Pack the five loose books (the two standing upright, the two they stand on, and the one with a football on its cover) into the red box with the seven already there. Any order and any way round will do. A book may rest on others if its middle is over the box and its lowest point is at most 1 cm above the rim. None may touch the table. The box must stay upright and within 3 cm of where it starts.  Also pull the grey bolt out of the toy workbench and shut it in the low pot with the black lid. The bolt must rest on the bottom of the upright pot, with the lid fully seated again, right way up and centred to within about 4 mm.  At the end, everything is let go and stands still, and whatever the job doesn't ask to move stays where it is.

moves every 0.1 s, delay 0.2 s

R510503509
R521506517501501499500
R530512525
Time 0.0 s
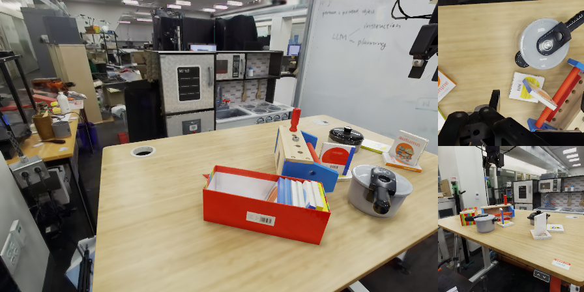C527 R620522377491599491406488467089e672454274

R535517529502500498500
R535522530502500498468
R534525529502500498468
R532528527502499498470
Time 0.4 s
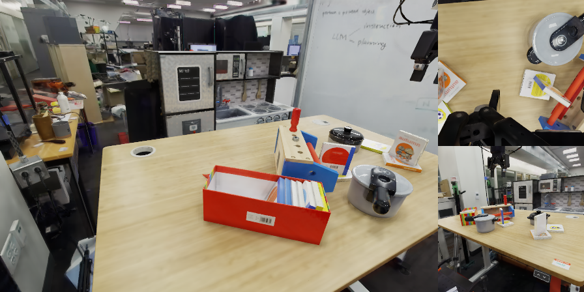C527 R627525383491599491405489469087e672454276

R532529526503499497479
R532530525503499497489
R531530524503499498500
R531530523502499498500
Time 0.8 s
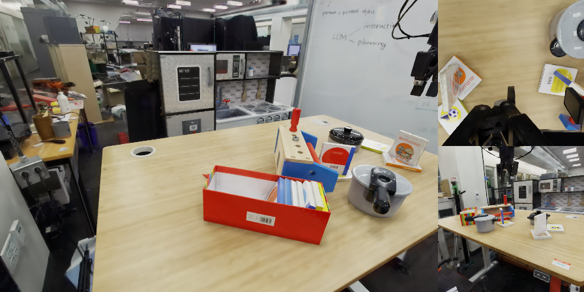C527 R636533391493600493405491471057e671454280

R532530523502499498500
R532530524502499497500
R532530524502499497500
R532530524502499497500
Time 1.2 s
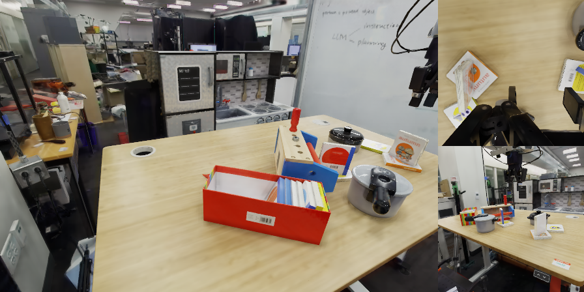C527 R644542398495600495404493472056e669454285

R532529524502499498500
R532529525502499498500
R532528525502499498500
R523519519502499498500
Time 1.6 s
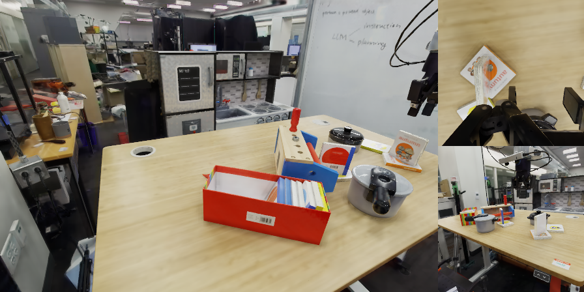C527 R653550405497600496404496473056e668455291

R521516518
R520513518
R520511519502498499500
R516507516
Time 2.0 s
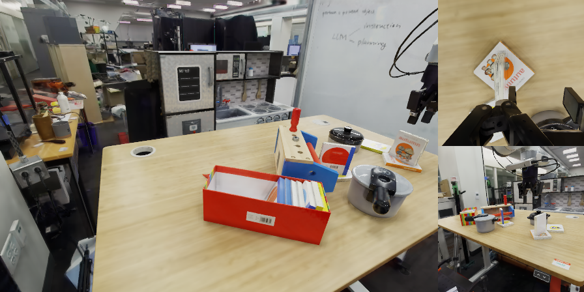C527 R660558410498600498404498474056e667456297

R514505515
R512503514501499499500
R512502514
R512502514
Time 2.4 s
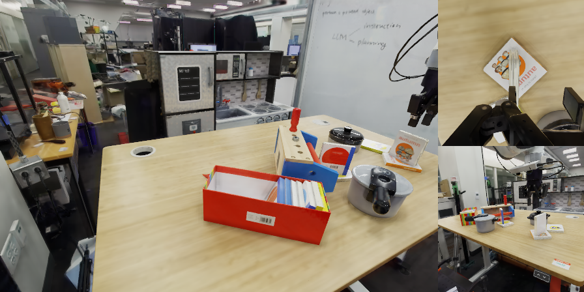C527 R664561413499600498404499474056e667457300

R512502513
R511502512
R510502512
R509502511
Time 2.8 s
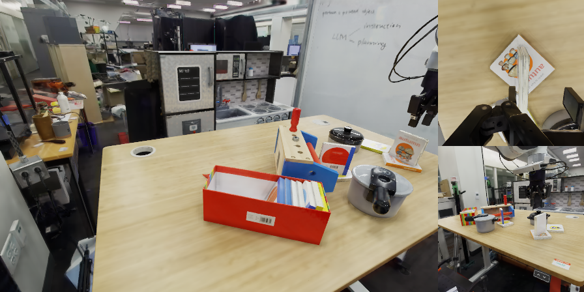C527 R667562415500600499403500474056e666458302

R506501510
R504500508
R502499507
R502499506
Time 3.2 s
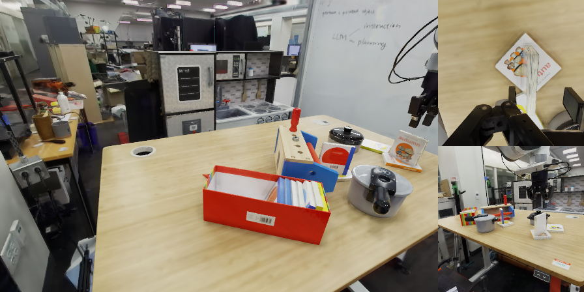C527 R669563417501600499403501474056e666458304

R502498505
R502499504
R501499503
hold
